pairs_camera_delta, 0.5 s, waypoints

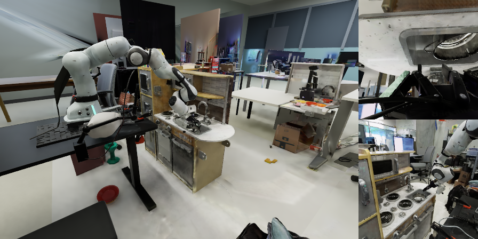R 147 42 1313, 56 50 66, -60 -31 74, 50. Camera 590, 0 -93 -38

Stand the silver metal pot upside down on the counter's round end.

position x=+9 y=+38 z=+25 rotation rx=+0.0 ry=-0.3 rz=-0.4 grip=-1
